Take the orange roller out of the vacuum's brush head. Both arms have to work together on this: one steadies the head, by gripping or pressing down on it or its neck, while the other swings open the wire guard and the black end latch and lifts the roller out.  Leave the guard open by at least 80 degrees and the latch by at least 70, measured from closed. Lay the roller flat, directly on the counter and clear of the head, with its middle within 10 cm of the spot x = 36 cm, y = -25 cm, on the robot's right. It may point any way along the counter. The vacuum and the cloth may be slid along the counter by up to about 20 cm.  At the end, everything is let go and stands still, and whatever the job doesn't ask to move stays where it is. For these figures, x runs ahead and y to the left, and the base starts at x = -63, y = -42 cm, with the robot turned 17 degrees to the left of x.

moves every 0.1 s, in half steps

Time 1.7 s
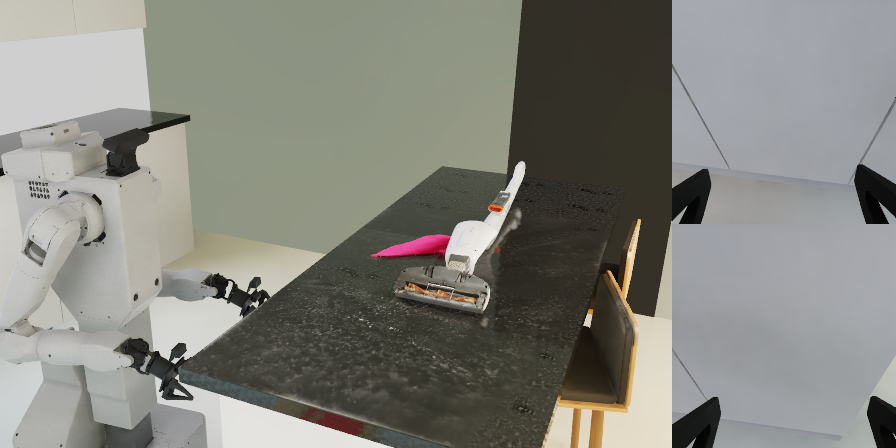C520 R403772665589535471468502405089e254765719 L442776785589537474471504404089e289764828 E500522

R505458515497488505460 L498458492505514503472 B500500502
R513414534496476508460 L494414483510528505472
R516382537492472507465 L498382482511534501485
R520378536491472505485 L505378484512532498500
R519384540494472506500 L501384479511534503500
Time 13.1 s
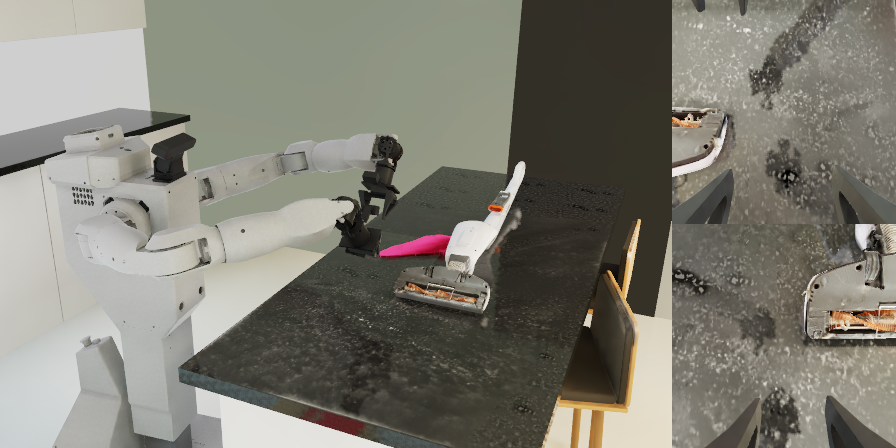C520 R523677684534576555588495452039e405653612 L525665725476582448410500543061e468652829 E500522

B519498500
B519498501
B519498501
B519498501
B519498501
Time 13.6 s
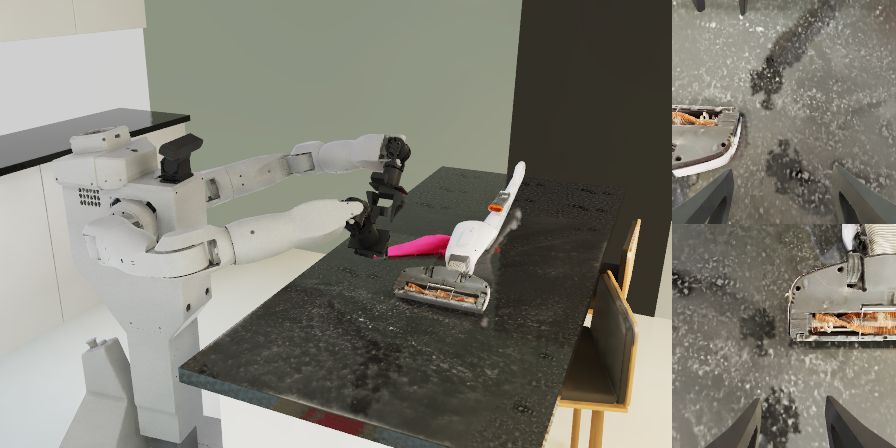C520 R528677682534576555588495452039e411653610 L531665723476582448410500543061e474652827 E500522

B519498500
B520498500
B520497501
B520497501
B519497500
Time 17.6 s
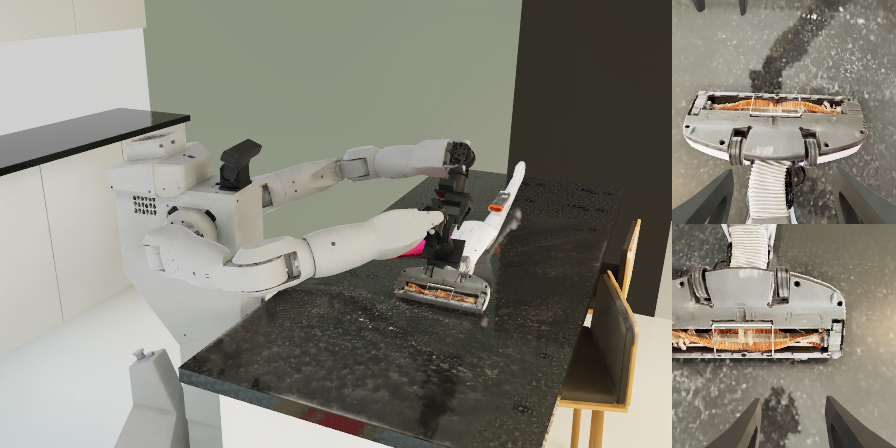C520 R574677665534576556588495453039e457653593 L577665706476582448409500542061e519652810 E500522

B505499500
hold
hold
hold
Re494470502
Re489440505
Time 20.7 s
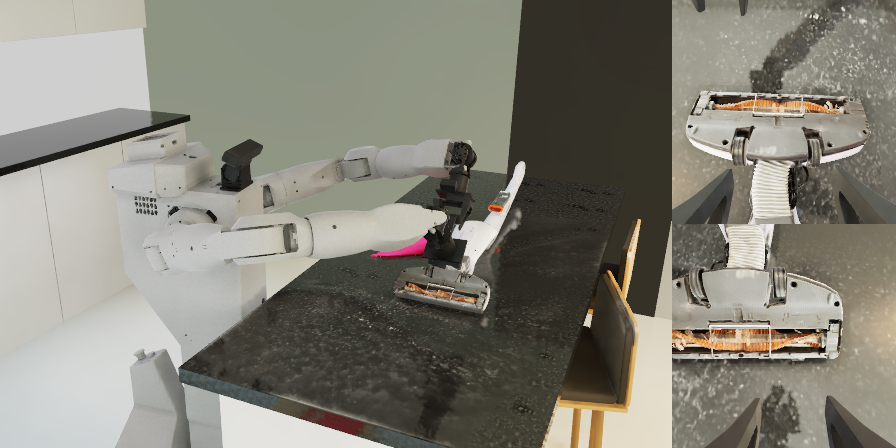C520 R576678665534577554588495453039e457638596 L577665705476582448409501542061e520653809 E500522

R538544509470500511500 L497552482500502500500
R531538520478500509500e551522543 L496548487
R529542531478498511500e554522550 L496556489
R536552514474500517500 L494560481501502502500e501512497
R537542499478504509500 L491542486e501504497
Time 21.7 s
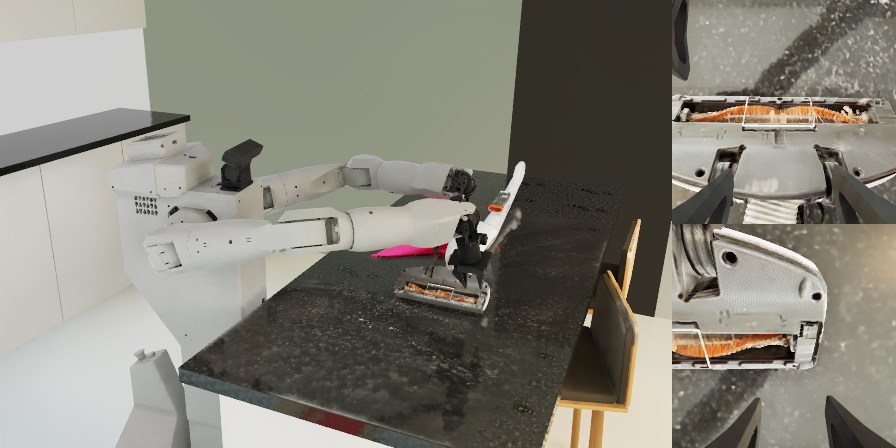C520 R591695670519596521589492456039e479644621 L576685699474582449410499544061e521659808 E500522

R515520502489502505500 L498524492
R518516498489502504500e524532528 L496524493
R515510508490500503500e520536525 L498522492
R509520508493502504500 L498520494
R508526504494502506500 L498518494
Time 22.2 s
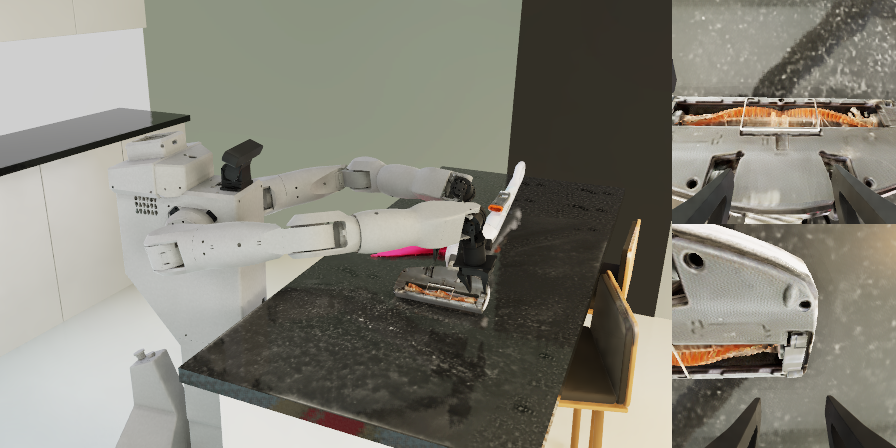C520 R594698670516598512589491455039e483648627 L575689698474582449410499544061e521661808 E500522

R509516503493502504500 L496518495
R511508503492500502500e515530522 L496520493
R508506504e512536513 L496516495
R503512503 L499510496
R498516494 L499506498
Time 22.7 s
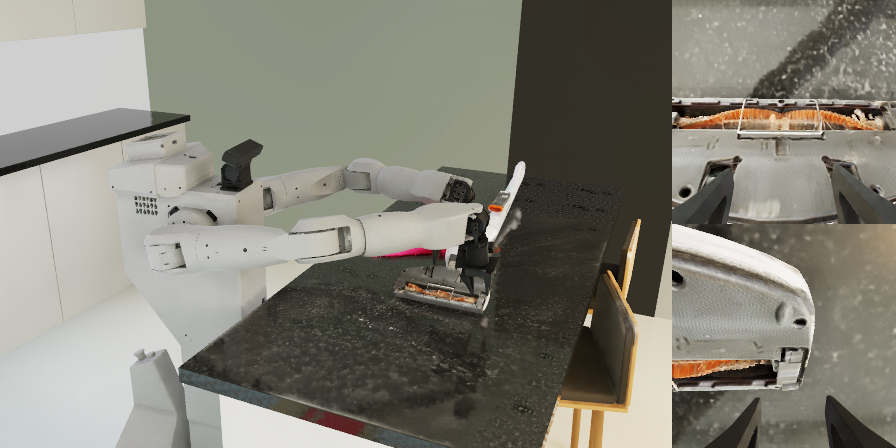C520 R596700671515599508590490456039e486652631 L575691697474582449410499544061e521662808 E500522

R499504496 L499504498
R501500496 L499504498
R501496497 L499504498
hold
hold
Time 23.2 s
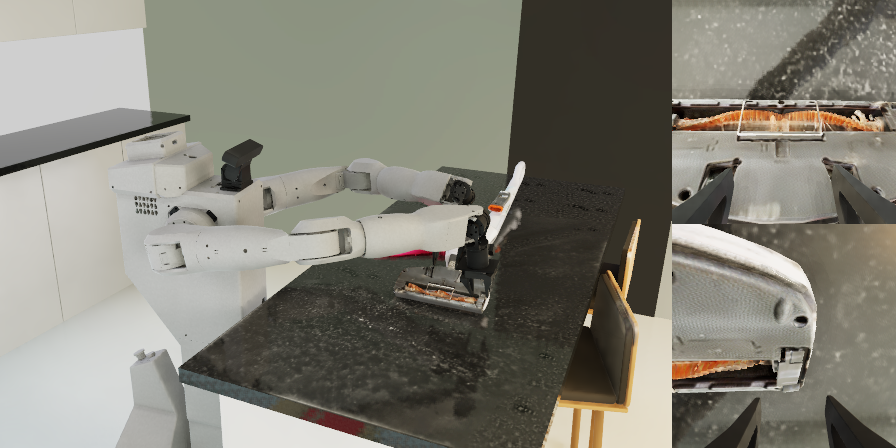C520 R596701671514599508589491456039e486652631 L575691697474582449411499545061e521662808 E500522

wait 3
Re497470503
Re496450508
R502490499e499454503
R502486512e502460499
Re503458495
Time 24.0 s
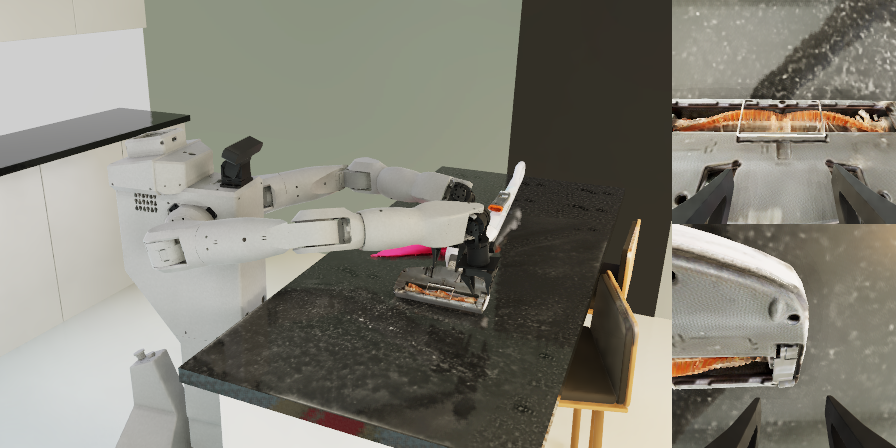C520 R596699671515599508589490456039e485646632 L575693696474582449411499545061e521660808 E500522

R496506495e502456493 L499490503
R496506495e502458493 L501490502
Re503462495 L501496502
Re503464495 L501504504
R499504496e503468495 L499508503
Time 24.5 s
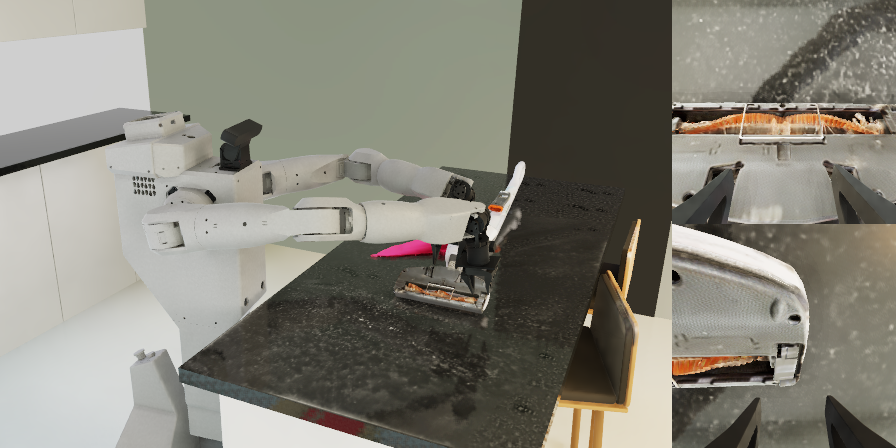C520 R596699671515599508589490456039e486639631 L575690696474582449411500545061e521653808 E500522

R499508496e503470497 L498508501
R499510498e504472499 L498506501
R500508500e504472501 L500504500
R499506503e503472501 L500506500
R499504503e503472503 L500506500
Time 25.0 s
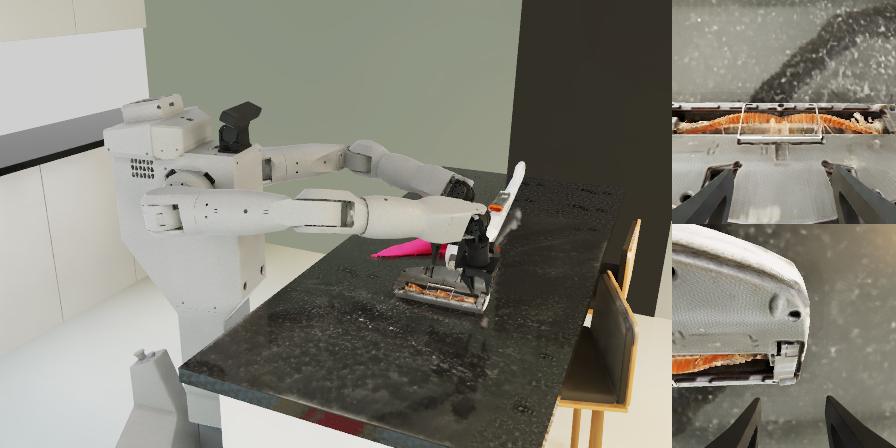C520 R596699670514599508589490455039e486633631 L574690696474582449411499545061e521645808 E500522

R501504502e503472503 L498508501
R500508500e504474505 L500506500
R500508500e504474505 L500506500
R499508503e502474508 L500506500
R499506504e503474510 L497506499
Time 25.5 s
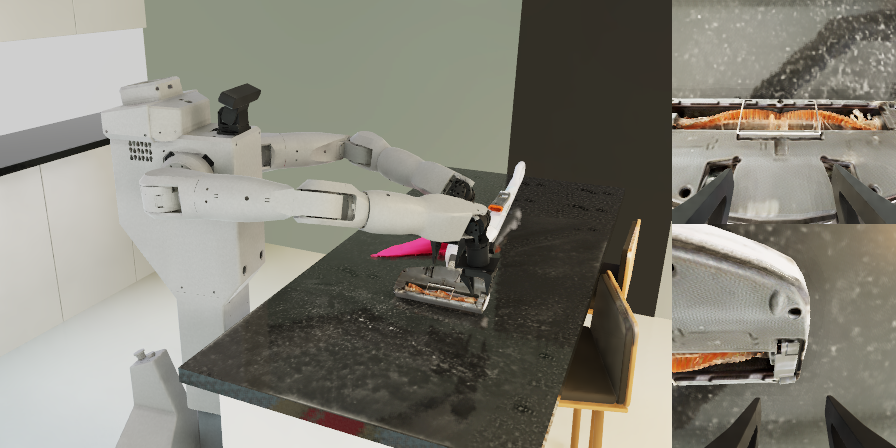C520 R596700670514599508589491455039e487628631 L575690697474582449411499545061e520638809 E500522

R501504502e504474511 L499506498
R500506500e502476512 L497506499
R500508500e502476512 L497506499
R498508501e502476514 L498508501
R498506501e500476515 L500508500
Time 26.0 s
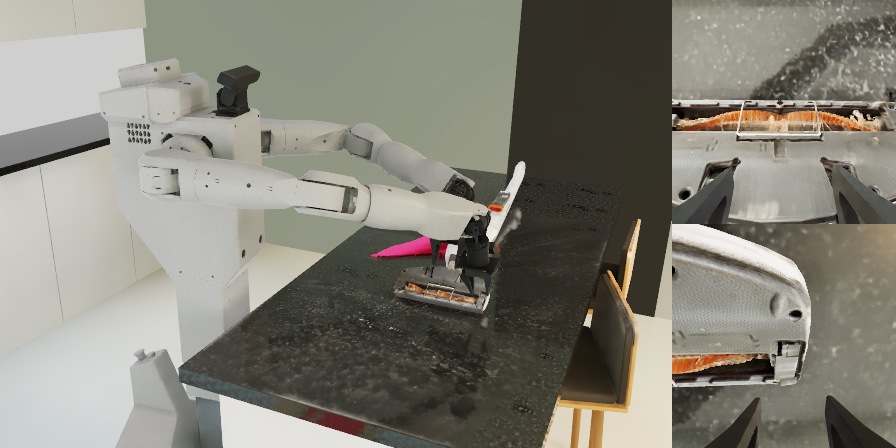C520 R596700670514599508589491455039e487623633 L575690697474582449411499545061e520631807 E500522

R500506500e501476516 L499506498
R502506499e502478518 L499506498
R500506500e500480519 L500506500
R499506503e499484517 L498508501
R500510500e499488517 L501510502e497474490
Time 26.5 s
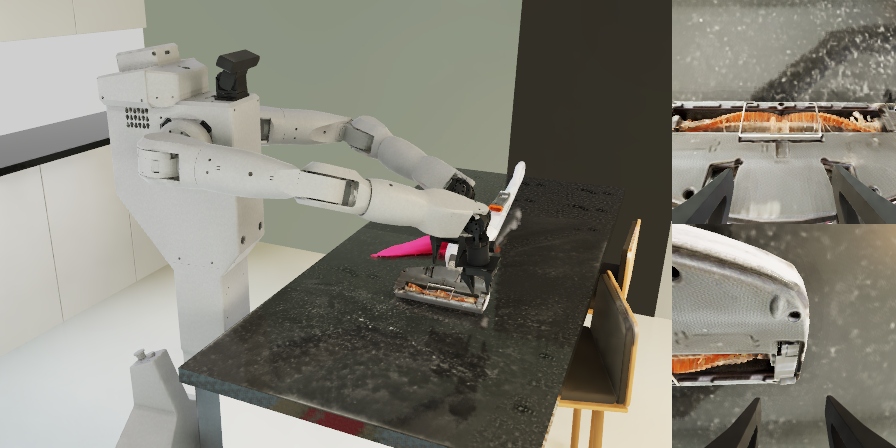C520 R596699670514599508589491455039e487619636 L575690697474582449411499545061e520625806 E500522

R497512499e499488517 L499512503
R499508498e499488517
Re501488516 L505492494
Re500488515
R500504500e500490515 L501508502
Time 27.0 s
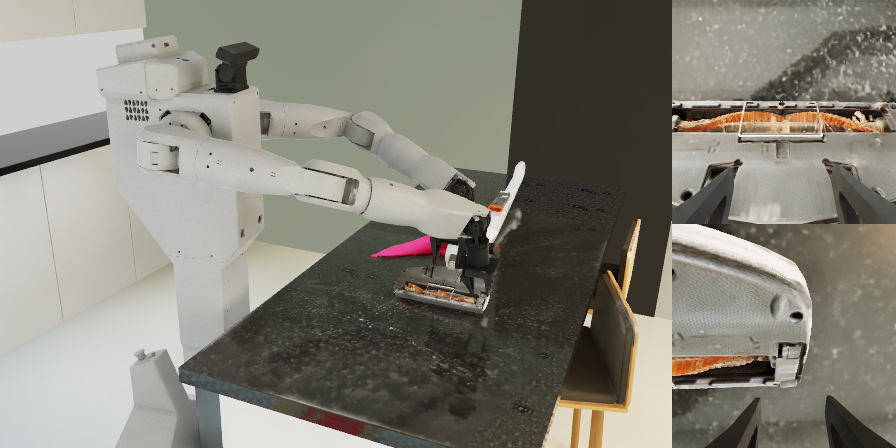C520 R596700670514599508589491455039e487618637 L575691697474582449411500545061e520621805 E500522

L497506503
L498504501
L500506500
R500504500 L500506500
L498504501
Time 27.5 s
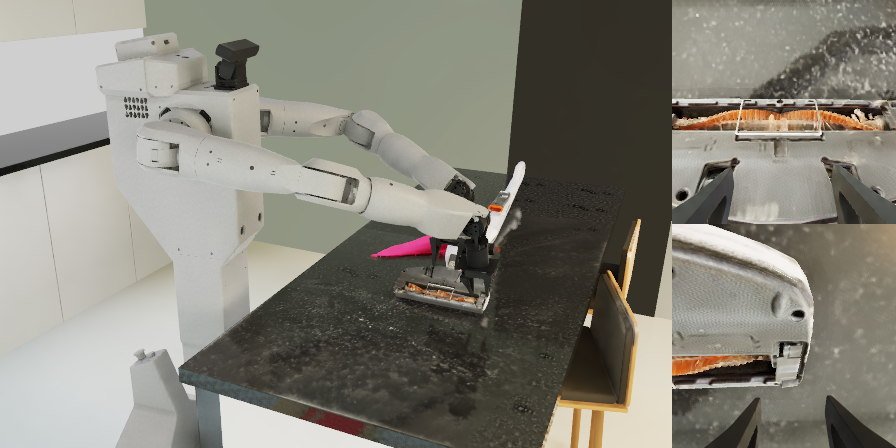C520 R595701670514599508589491455039e487618638 L575691697474582449411499545061e520621804 E500522

hold
hold
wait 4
R504504505 L502506499
R506512513 L501516497
R502512514 L499514498
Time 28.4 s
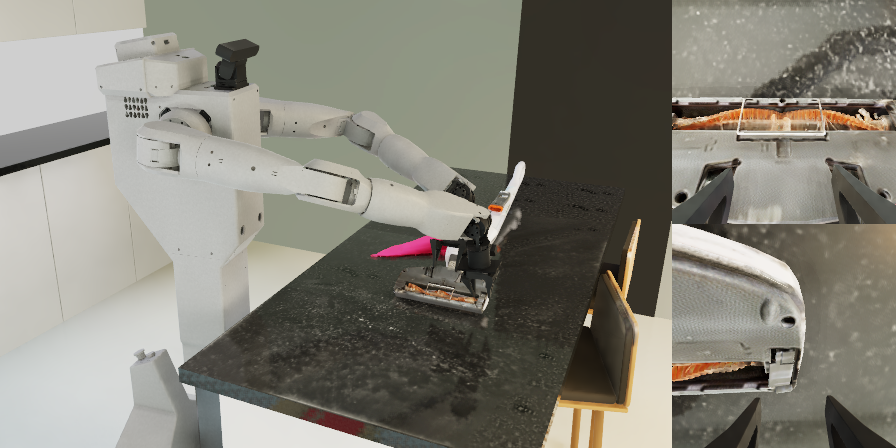C520 R597702671515599508589490455039e488619640 L575693697474582449411500545061e520622804 E500522

R499512517499498503500e498530521 L497514499502502499500e491538497
R501510510e499534523 L502512499e489542497
R499516509 L498518501
R495520506 L492528507
R500514506 L495520504
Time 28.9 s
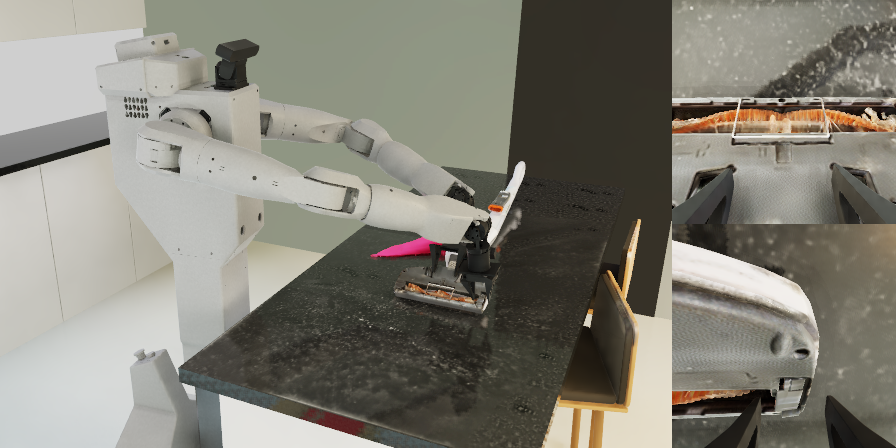C520 R597705673514599507589491456039e487625644 L575696696474582449411500546061e518628803 E500522

R503510510e497526524 L501512502
R501510510e497530524 L501514502e495520497
R495516510 L499514504e493518498
R490516503 L495516506
R496504499 L496510508
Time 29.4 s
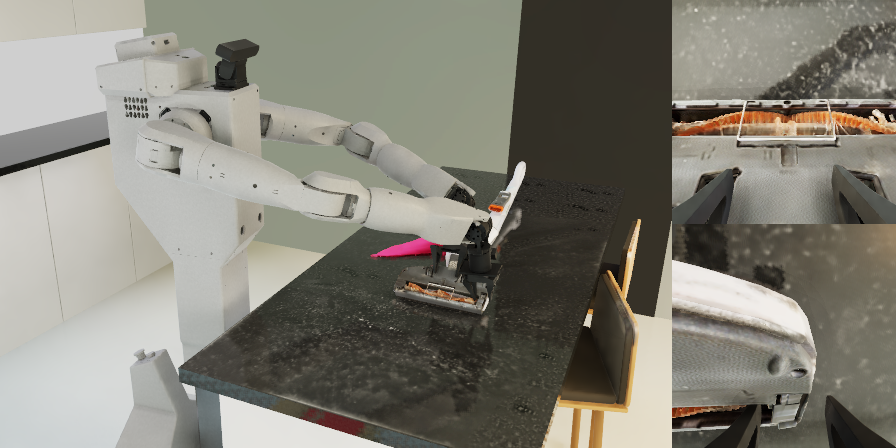C520 R599706674515599507589490456039e487628647 L576696695475582448411502546061e518630802 E500522

R496504499 L496510508
R496504499 L496510508
R496504499 L496512508
R496504499 L496510508
R496504499 L495510506
R496504501 L495508506
R496502499 L497508505
R496502501 L497508505
L495508506
L497508505
L497508505
L497508505
L497508505
L497508505
L497508505
R498500501501500502461 L497508505
R498500501501500502461 L497508505
R504498499499500498477 L497506505
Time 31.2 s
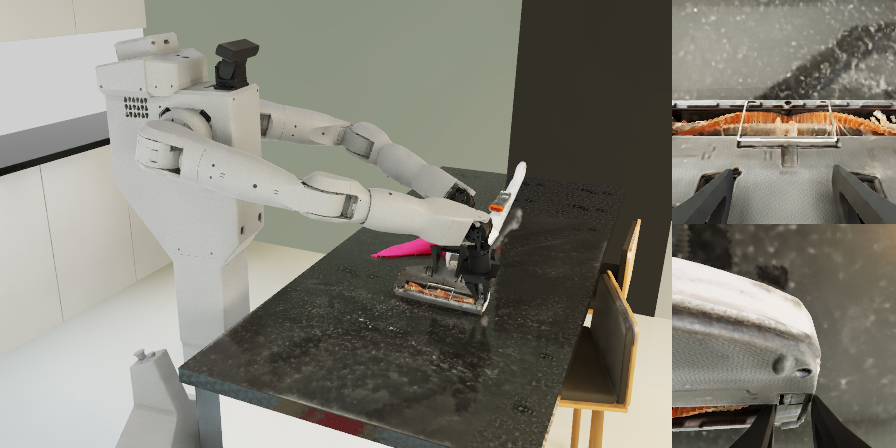C520 R598706674513599508589491455022e487629647 L575696695475582448411501546061e518630802 E500522

R502498499499498498479 L497506505
R501498497500500500479 L497506505
R502498499500500500479 L497506505
R501490496501500502490 L497506505
R500484494501500504490 L497506505
R500482492514500498490 L497506505
R500478492526500490490e475518434 L497506505
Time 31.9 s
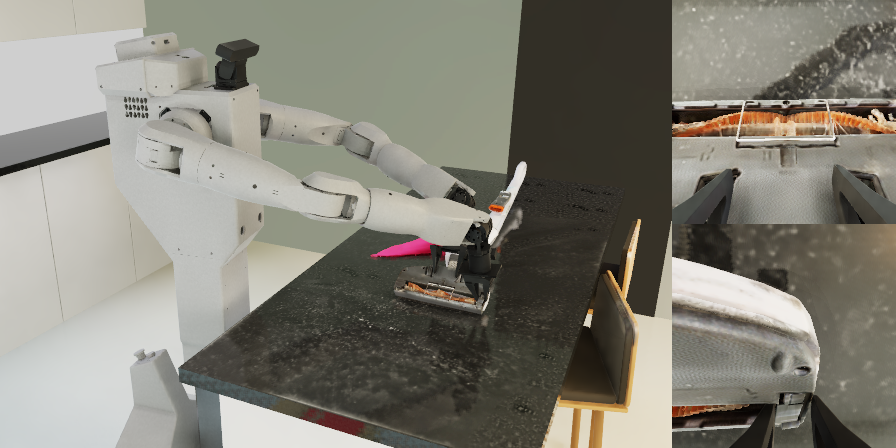C520 R598705675515598512589492456021e486629645 L575696696474582449411500546061e518630802 E500522

R497480484536502487490e466528416 L499506504
R495488478534502487480 L501506504
R497484478531502486481 L501506504
R500482479531502484485 L499504503
R500484479531502484485 L499504503
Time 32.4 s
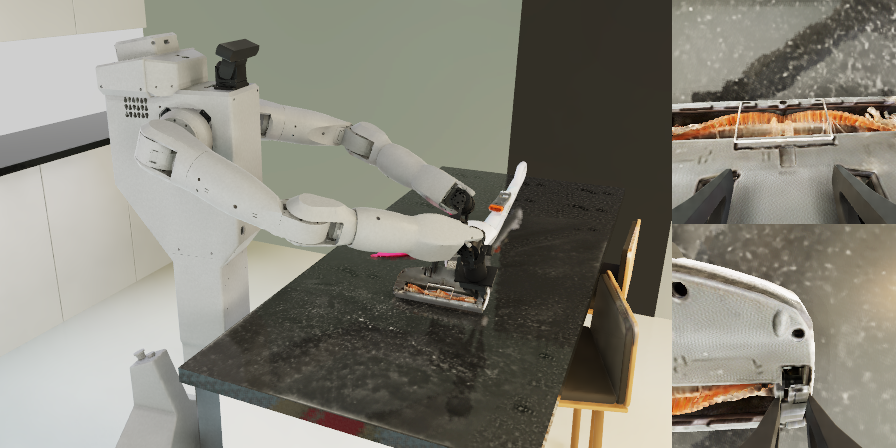C520 R597704674527587541589494454016e478638630 L575697696474582449411500546061e518630802 E500522

R500486479529502485485 L501504502
R502484479529502485490 L501504502
R502484479531502484490 L501504502
R502486479531502484490 L501504502
R502488479529502485490 L501504502
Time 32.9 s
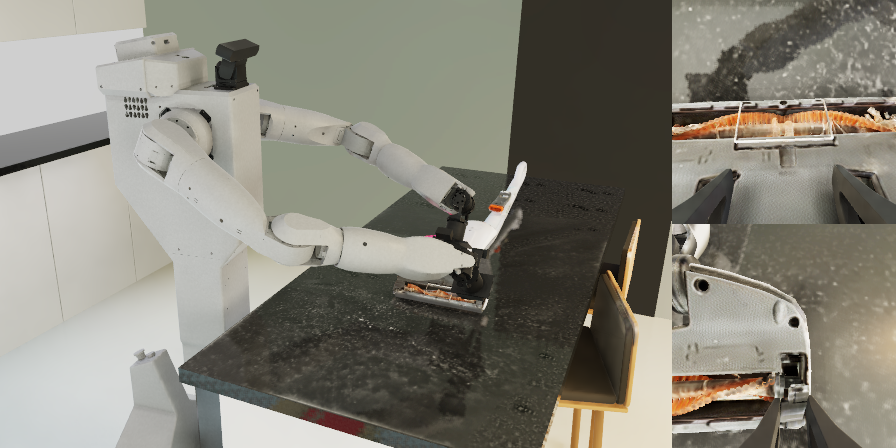C520 R596703673538568563588496452016e470646623 L575697695474582449411500546061e518630802 E500522

R502488479529502485490 L501504504
R502486479531502484490 L501504504
R502488480531500484490 L501504502
R502488480531500484490 L501504502
R503488482529500485490 L501504502
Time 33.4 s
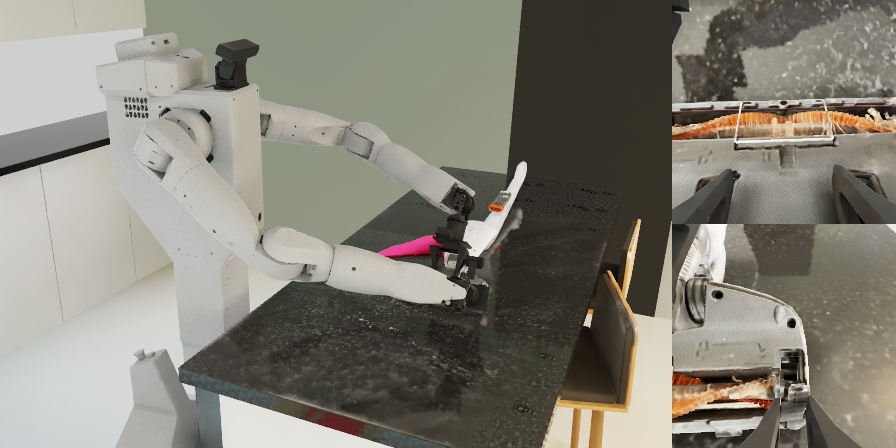C520 R595703671545542579587497451016e465654624 L575697695474582449411500546061e518630802 E500522

R503488482529502485490 L501504502
R503488482529502485490 L501504502
R502488480531502484490 L501504502
R503490484518500490490 L501504502
R507488487 L503504501
